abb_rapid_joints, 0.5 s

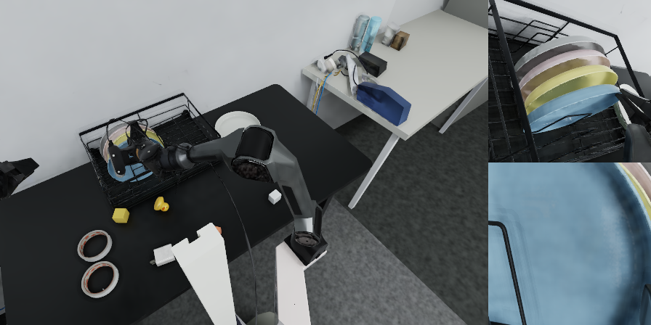R joints 41 113 -81 -88 33 25, 496 -43 199, 89 5 -45, 45 -16 88, 1. L joints 11 91 -76 -71 59 39, 425 190 324, 58 -72 -39, -33 -64 69, 23. Camera -146 18 802, 50 -36 -79, -59 -81 0
T_ROB_R: MoveAbsJ [40.9,113.3,-81.0,-88.0,33.2,24.7], vmax, fine, tool0;
T_ROB_R: g_MoveTo 1.3;
T_ROB_L: MoveAbsJ [10.9,91.1,-75.9,-71.0,59.0,39.1], vmax, fine, tool0;
T_ROB_L: g_MoveTo 23.4;

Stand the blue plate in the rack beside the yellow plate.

T_ROB_R: MoveAbsJ [41.0,113.3,-80.6,-87.4,34.5,24.5], vmax, fine, tool0;
T_ROB_R: g_MoveTo 0.0;
T_ROB_L: g_MoveTo 24.5;
